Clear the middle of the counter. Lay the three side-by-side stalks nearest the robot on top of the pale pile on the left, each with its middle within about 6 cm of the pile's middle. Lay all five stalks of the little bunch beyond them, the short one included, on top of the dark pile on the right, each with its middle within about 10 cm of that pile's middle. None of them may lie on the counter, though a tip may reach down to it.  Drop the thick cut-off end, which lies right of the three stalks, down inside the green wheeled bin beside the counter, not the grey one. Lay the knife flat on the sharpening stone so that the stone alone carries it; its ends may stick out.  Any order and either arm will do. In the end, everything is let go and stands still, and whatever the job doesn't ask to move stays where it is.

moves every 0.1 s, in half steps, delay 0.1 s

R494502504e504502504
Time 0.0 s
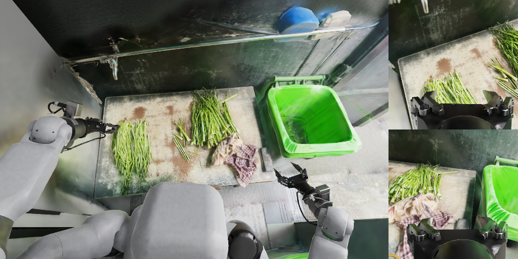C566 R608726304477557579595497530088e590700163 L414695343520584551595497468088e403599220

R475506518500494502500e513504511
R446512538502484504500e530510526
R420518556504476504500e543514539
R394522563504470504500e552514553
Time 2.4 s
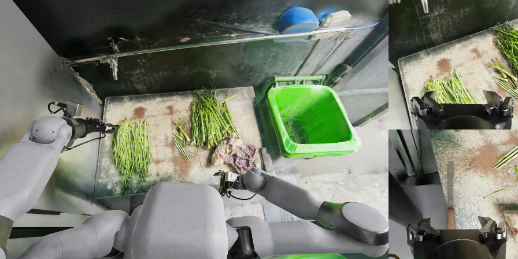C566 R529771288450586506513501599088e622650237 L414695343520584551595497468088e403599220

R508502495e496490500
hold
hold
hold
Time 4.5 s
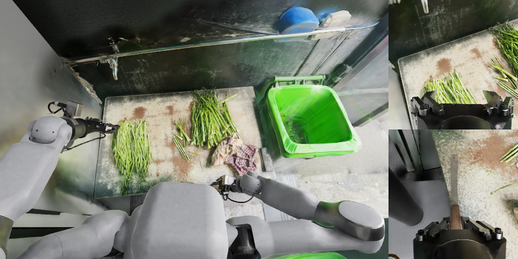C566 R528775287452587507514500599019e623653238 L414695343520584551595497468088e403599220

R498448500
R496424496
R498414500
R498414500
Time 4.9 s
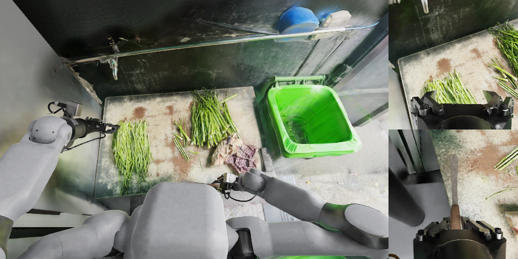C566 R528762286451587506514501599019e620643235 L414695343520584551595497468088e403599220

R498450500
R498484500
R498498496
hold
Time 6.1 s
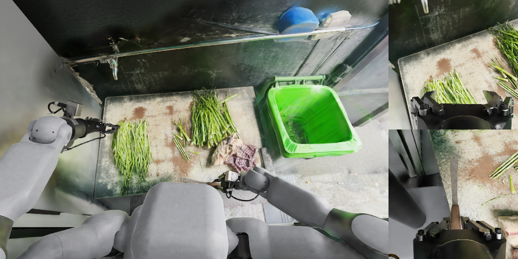C566 R529756289452587509520501598019e616635228 L414695343520584551595497468088e403599220

R608496613508562497490e499504454
R645494624510576497490e498506442
R676492616508584497490e500512436
R699492597504588498490e500520436
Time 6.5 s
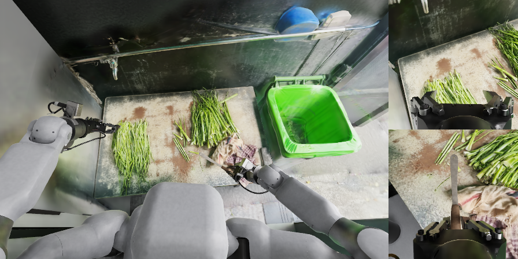C566 R555755311464586535565496576019e616637219 L414695343520584551595497468088e403599220

R711496572502588500490e500526436
R705502540502582502490e500530440
R685508513500574504490e498530446
R654512494496562504490e499528456
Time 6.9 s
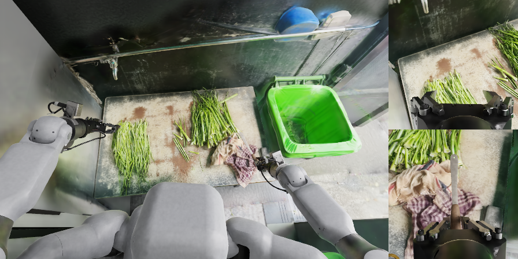C566 R595755320488586549596498526019e616641207 L414695343520584551595497468088e403599220

R613512486496546504490e500524468
R567508489498528504490e501516480
R530504496500512500490e499508492
R510500501
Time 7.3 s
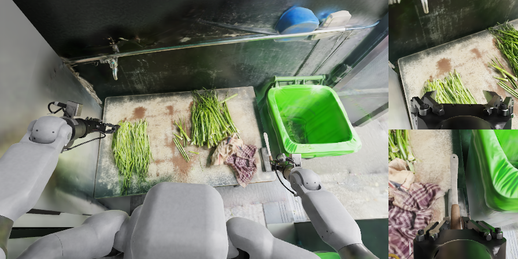C566 R610757317497587549600501504019e616645202 L414695343520584551595497468088e403599220

hold
hold
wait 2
R502530500
R502560500
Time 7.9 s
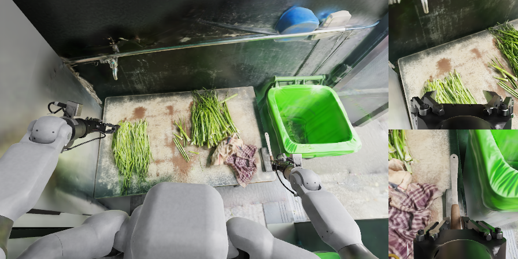C566 R610758318497586550600500504019e616646203 L414695343520584551595497468088e403599220

R504580494498498502490
R506550496
R508528495
R506516500e503496516
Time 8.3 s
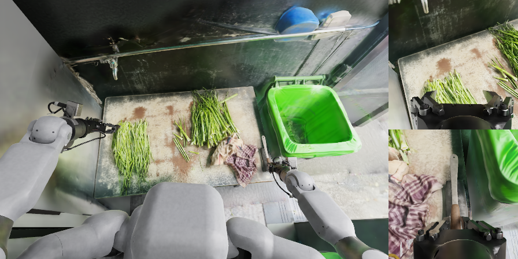C566 R610769318496587550600502505019e619649207 L414695343520584551595497468088e403599220

R504514498500500498514e501494514
R504504500500502498514
R502500500500500500512
hold
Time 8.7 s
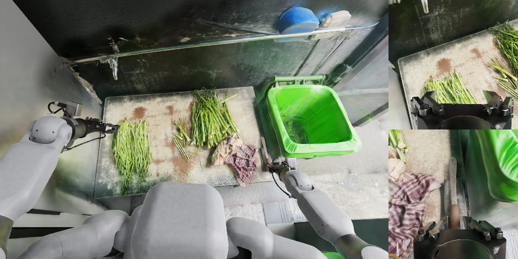C566 R610770318496586550600501505031e619649209 L414695343520584551595497468088e403599220

hold
R504502500
hold
R502488500
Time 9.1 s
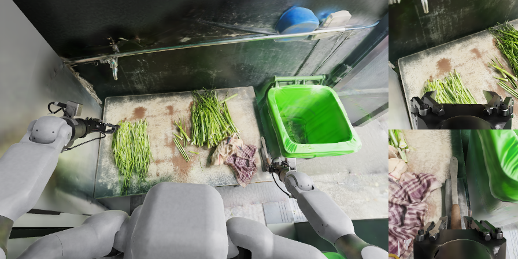C566 R610770317496587550600501505031e619648208 L414695343520584551595497468088e403599220

R502476500
R498442500500500500507
R494416502500500500507
R494402506502500500505
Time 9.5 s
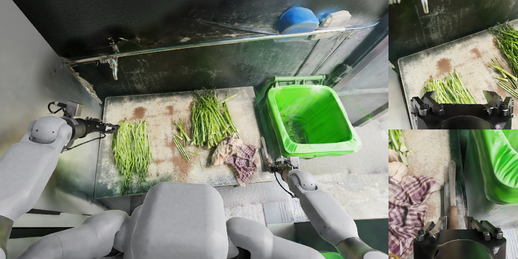C566 R611760317497587549600501505037e616643205 L414695343520584551595497468088e403599220

R494406504e461436481
R496406502e455426489
R498408498
R496446498
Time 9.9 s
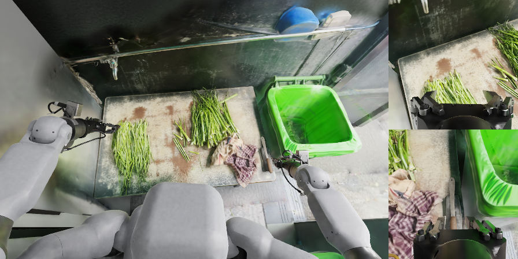C566 R611741317497587550600501504037e609633201 L414695343520584551595497468088e403599220

R496482502e490484501
R494502498e497490508
R496502498
R494500498
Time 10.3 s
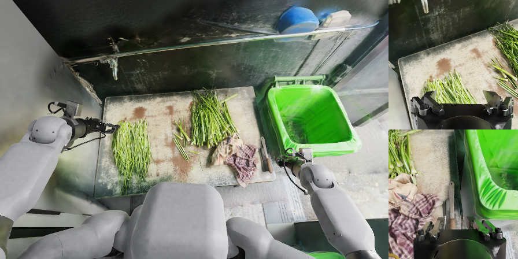C566 R611739318497587550600500505037e607630200 L414695343520584551595497468088e403599220

R494500500
hold
hold
hold
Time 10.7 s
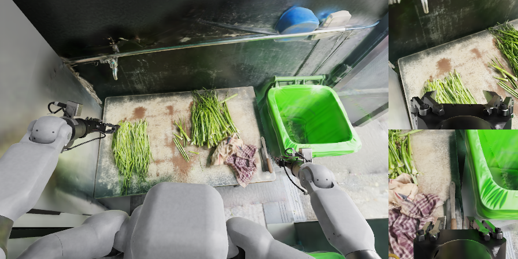C566 R611739318497587550600501505037e606630201 L414695343520584551595497468088e403599220

hold
R500498502e500498502
R504494506500500496500e497490508
R513484513499500492500e491478517
R520474525501502486500e488468527
R522468535503502482500e484462537
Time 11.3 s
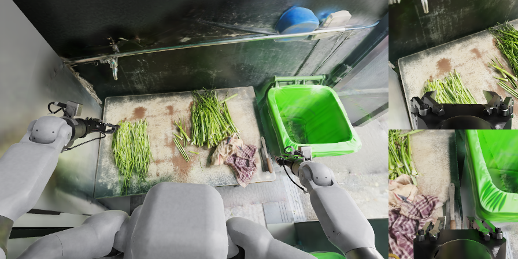C566 R612736320501587550600496504037e605626204 L414695343520584551595497468088e403599220

R515466543501500482500e481456547
R506464552501496480500e478452562
R494464565500494478500e473450574
R477470574500492478500e472450586
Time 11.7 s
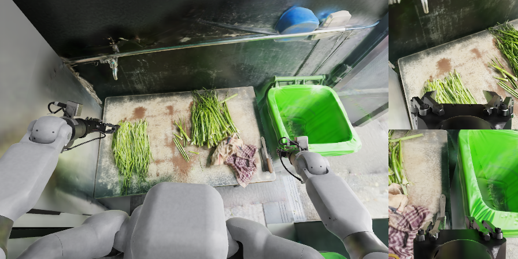C566 R613729330512585551598483506037e601617216 L414695343520584551595497468088e403599220

R456480583500490478500e469456600
R432492587499486480500e465462611
R406510587499482484500e464472621
R383528584497480488500e463486629
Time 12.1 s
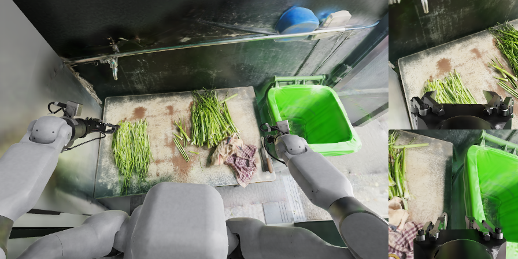C566 R599727348519583553594470515037e594610237 L414695343520584551595497468088e403599220

R359548572495480492500e463500635
R336564561494478498500e461514637
R318580540490478503500e459528637
R311590521490480507500e459542633
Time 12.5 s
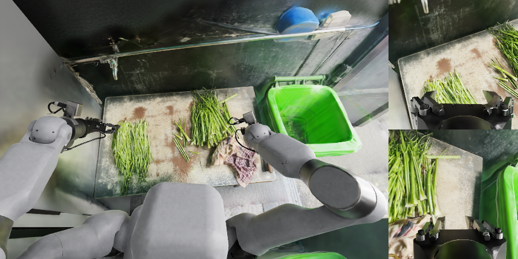C566 R567739360513585551590469529037e586612263 L414695343520584551595497468088e403599220

R303594497489480511500e461554627
R304594473485482513500e462564617
R309588459485484515500e463570605
R320578446485486517500e464574593
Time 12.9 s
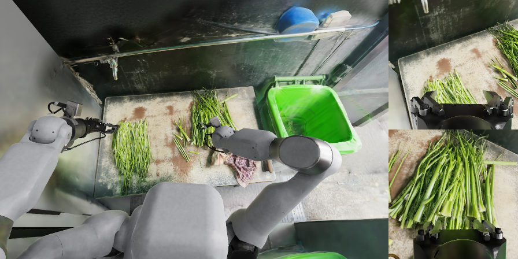C566 R528757356499590544588480543037e579623286 L414695343520584551595497468088e403599220

R337568435483490517500e467574578
R357552434485492515500e470570566
R378540438487494513500e474564554
R404530446489496513500e479554540
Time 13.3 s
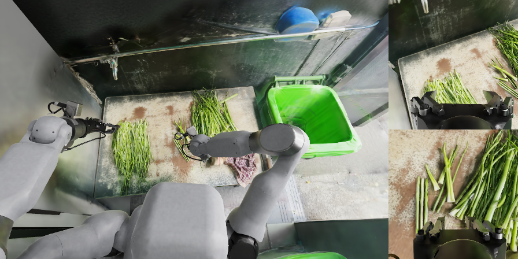C566 R498768342487594533587495549037e573636300 L414695343520584551595497468088e403599220

R431520461491498509500e486540527
R462510479494500504500e491524517
R484502495e496510506
hold
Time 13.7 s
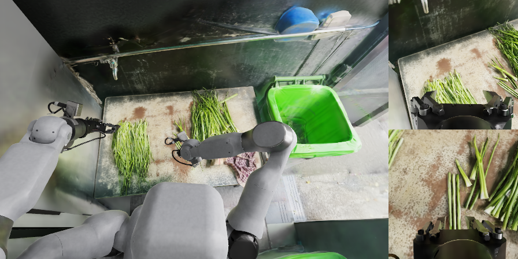C566 R489771336482594528586501551037e570642305 L414695343520584551595497468088e403599220

R500500504
R500500504
R500500504
hold
hold
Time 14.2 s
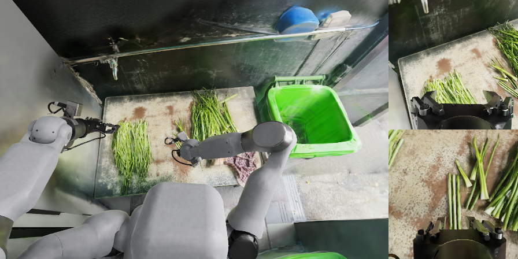C566 R489771336482594529587501550037e570643305 L414695343520584551595497468088e403599220

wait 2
R500504500
R500508500
R500512500
R500512502e513528507
R500512502e517532507
R498510500
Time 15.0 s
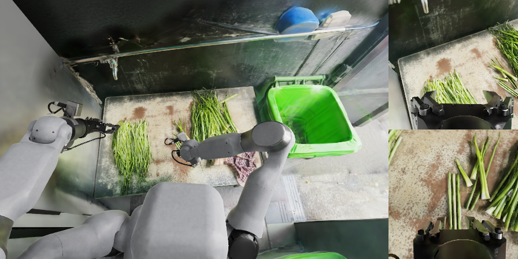C566 R489773337483594529587501550037e571646306 L414695343520584551595497468088e403599220

R498510500
R500508502
R500510502
R502512502e508522503
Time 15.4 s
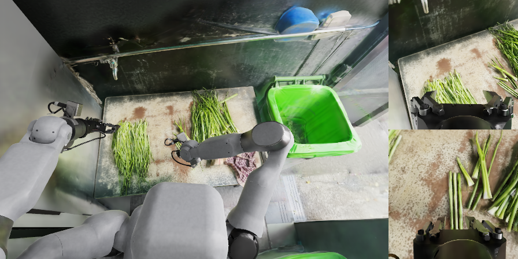C566 R488775337482594529587501550037e572649307 L414695343520584551595497468088e403599220

R502510500e510524503
R500508500
R500508500
R500510502
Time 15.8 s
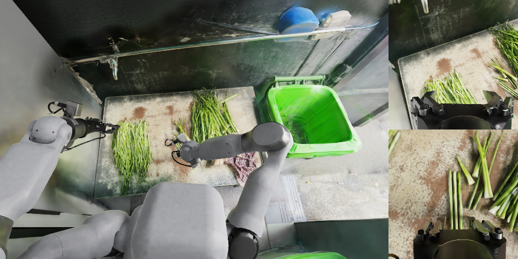C566 R488777337482594529587501550037e573651307 L414695343520584551595497468088e403599220

R500500500
R500500500
hold
hold
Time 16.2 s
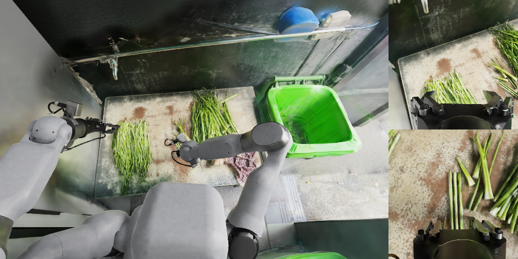C566 R488777337482594529587501550037e572652308 L414695343520584551595497468088e403599220

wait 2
R502502500
R502504500
R502504500500500500463
R502504500500500500463
R502504500500500500474
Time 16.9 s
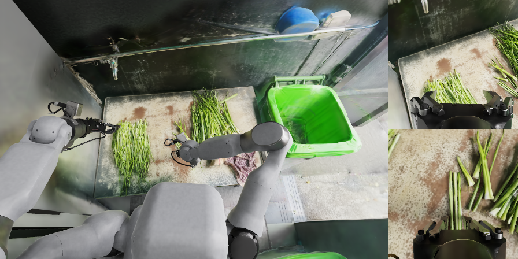C566 R488777337482594529587501550018e572652308 L414695343520584551595497468088e403599220

R500502500500500500484
R500502498500500500484
R500502498500500500484
R500490498
R500478498
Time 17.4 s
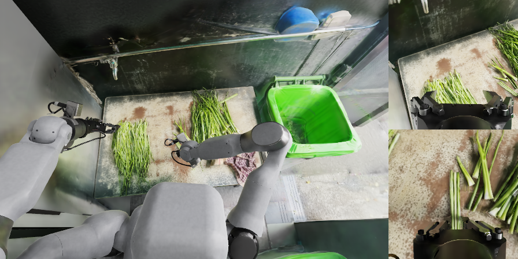C566 R488777337483594529587501550018e573650307 L414695343520584551595497468088e403599220

R498432500
R498394502e534450464
R494422506e526470474
R494474502
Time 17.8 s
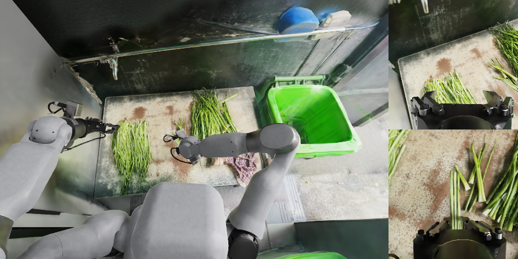C566 R488762338482594529587501550018e576645303 L414695343520584551595497468088e403599220

R500500496
hold
hold
hold
hold
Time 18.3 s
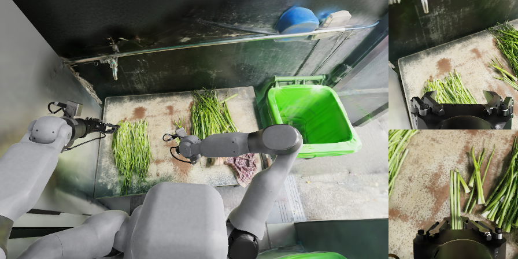C566 R488762337482594529587501550018e574647305 L414695343520584551595497468088e403599220

hold
R460506501499500508490e487516513
R360514502492500529490e449552544
R243514493482502553490e405596571
R182496482475506568490e381628570
R202476474472510566490e385630552
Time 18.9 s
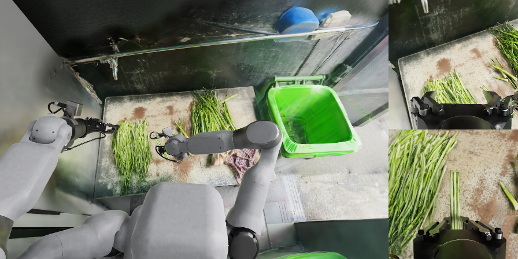C566 R443764334453586519581534547018e563659312 L414695343520584551595497468088e403599220

R300474482479510546490e420594526
R416486498491506521490e464542508
R482496507
R498498506
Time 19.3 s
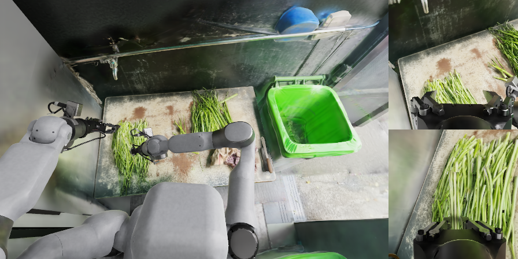C566 R418761331437577513574554540018e551673317 L414695343520584551595497468088e403599220

R498500506
R498500504
hold
hold
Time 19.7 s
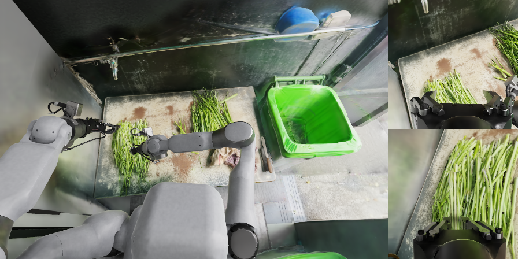C566 R418761332437576514574554540018e550673317 L414695343520584551595497468088e403599220

hold
R500530500
R500560500500498498490
R504556500e504562500
R502526502e512556497
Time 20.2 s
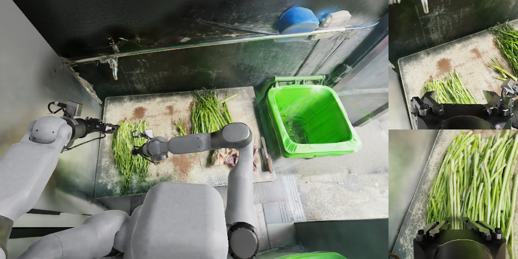C566 R418769331438577513574553542018e550677317 L414695343520584551595497468088e403599220

R498504502498502502514
R500498502500500502514
R502492502500500500512
R500490500
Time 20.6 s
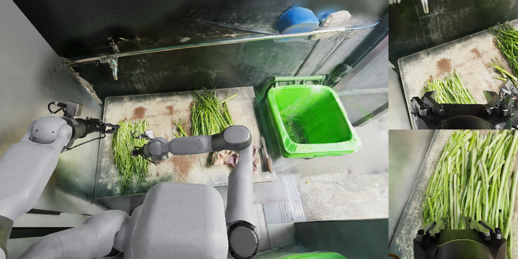C566 R418769332437577513574554541030e551683317 L414695343520584551595497468088e403599220

R500464500e510500499
R500440500e514494499
R498426498
R498428496
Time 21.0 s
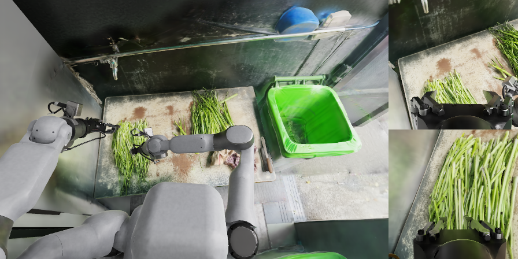C566 R418760332438577513574554540030e553681317 L414695343520584551595497468088e403599220

R500454498
R500482500e506506500
Re504514500
hold
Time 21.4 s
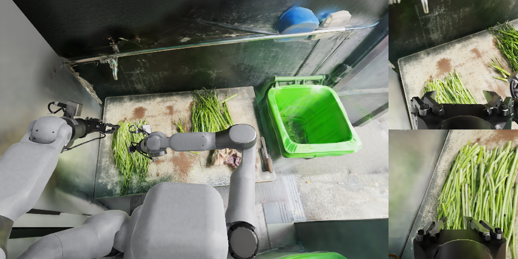C566 R418755331437577513574554541030e554679317 L414695343520584551595497468088e403599220

hold
hold
R513510511504500496500e504492500
R549532543511496487500e512470499
R600560583520490475500e522442495
